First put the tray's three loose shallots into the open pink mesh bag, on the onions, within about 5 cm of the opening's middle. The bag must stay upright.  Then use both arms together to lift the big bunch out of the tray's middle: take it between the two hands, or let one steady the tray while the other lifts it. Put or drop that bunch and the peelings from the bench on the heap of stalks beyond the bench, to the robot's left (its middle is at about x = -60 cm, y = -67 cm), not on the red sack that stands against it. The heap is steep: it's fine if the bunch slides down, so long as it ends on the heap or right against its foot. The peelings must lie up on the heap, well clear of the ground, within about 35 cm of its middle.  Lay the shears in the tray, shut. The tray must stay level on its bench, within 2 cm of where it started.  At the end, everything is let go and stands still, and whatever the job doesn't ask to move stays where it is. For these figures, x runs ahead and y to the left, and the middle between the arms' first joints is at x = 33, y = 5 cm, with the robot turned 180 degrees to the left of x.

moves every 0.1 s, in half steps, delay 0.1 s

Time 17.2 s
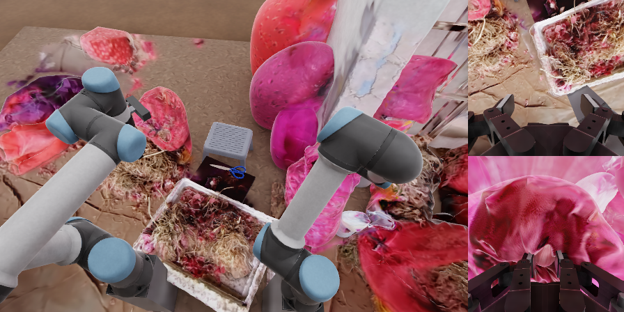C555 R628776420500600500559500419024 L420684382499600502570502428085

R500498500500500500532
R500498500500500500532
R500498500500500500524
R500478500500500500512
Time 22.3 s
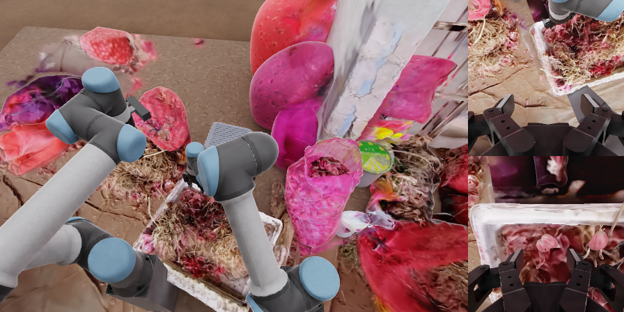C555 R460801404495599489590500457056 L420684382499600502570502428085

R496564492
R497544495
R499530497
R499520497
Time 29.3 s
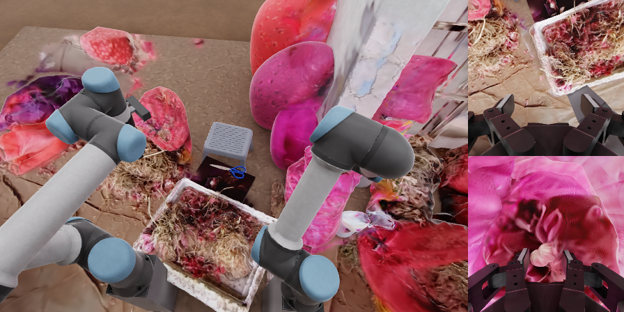C555 R620776426500600500593500536053 L420684382499600502570502428085

R500476500
R500456500
R501418503
R503392503
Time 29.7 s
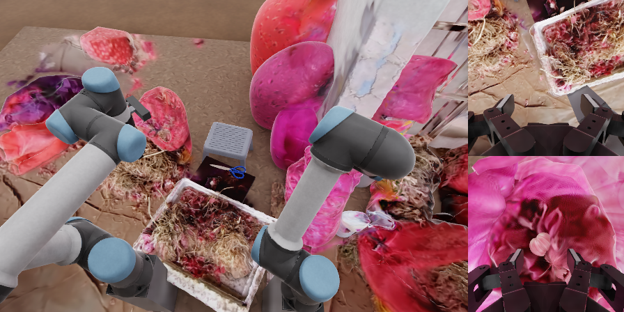C555 R620772425500600500593500536056 L420684382499600502570502428085

R499358504
R496342501
R456354486503508499500
R417380471503514499500
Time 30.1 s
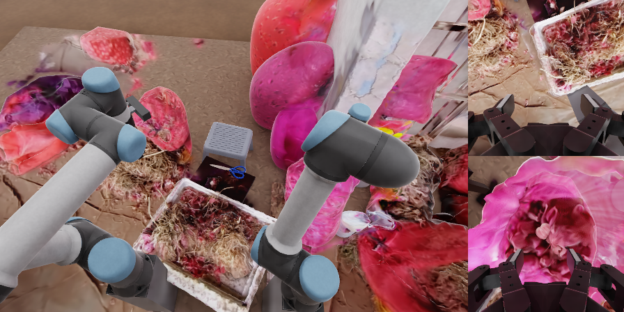C555 R618748425500600500593500535056 L420684382499600502570502428085

R372432455500522500500
R357468448500524500500
R348494445500526500500
R348498445503524499500
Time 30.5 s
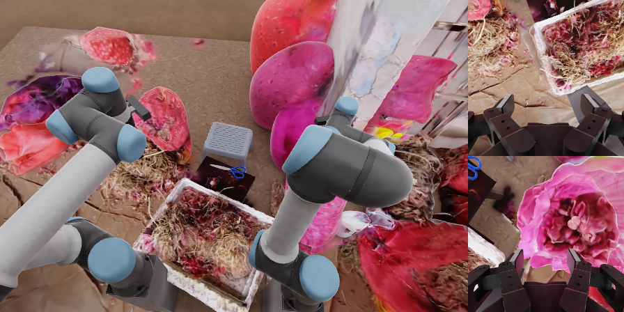C555 R597737416500600499597501522056 L420684382499600502570502428085

R346506451501524498500
R344514454500524500500
R342524462500526500500
R343530465502526501500
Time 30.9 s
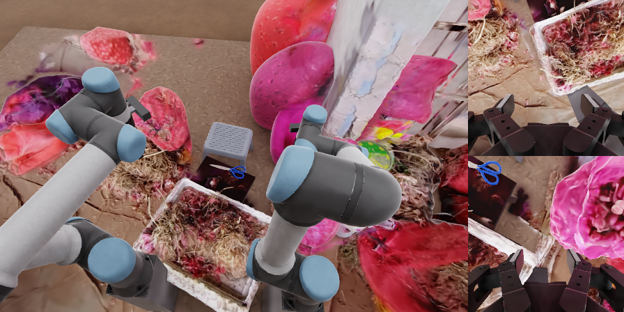C555 R568739407500600499600500507056 L420684382499600502570502428085

R345540473503526499500
R348548477500524500500
R349556481500524500500
R349560481500524500500
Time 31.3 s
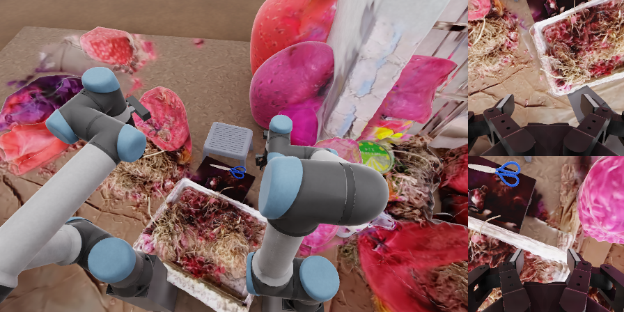C555 R540747403500600500599500490056 L420684382499600502570502428085

R348562483500524500500
R348562483500524500500
R349560485500524500500
R349560485500526500500
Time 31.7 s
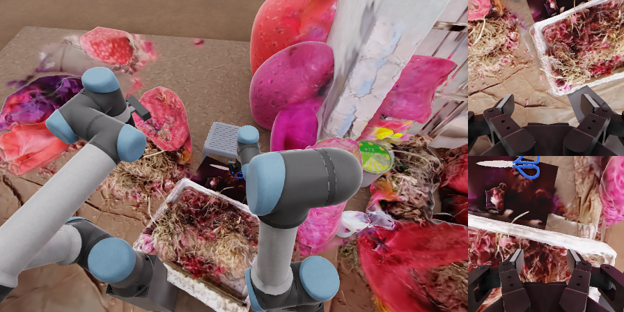C555 R513758399500600500597500474056 L420684382499600502570502428085

R357572488500526500500
R363584488500526500500
R396600492500518500500
R427606493500510500500
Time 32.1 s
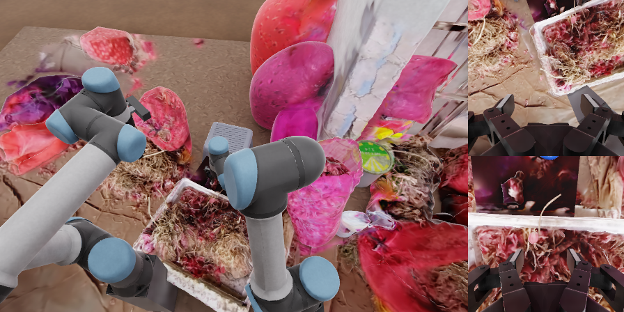C555 R487773397500600500591500459056 L420684382499600502570502428085

R463592497
R480572498
R493536502
R496514501
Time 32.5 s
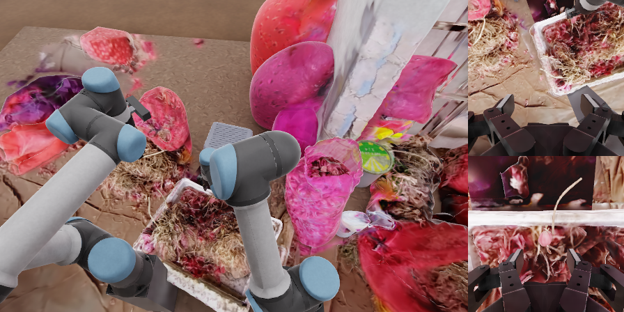C555 R481788396500600500590500456056 L420684382499600502570502428085

R496498501
R496498501
R496498501
R496498501
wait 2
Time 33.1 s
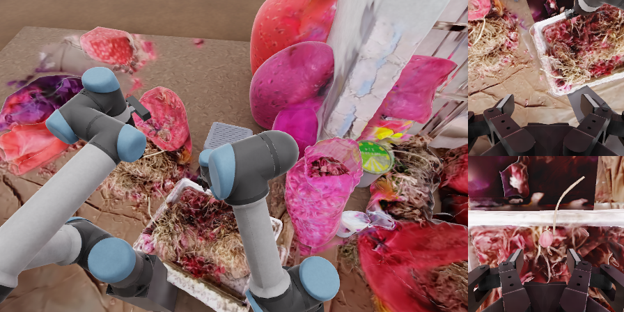C555 R480789396500600500590500456056 L420684382499600502570502428085

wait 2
R500526500
R498554499
R499580497
R499584496
R499574496
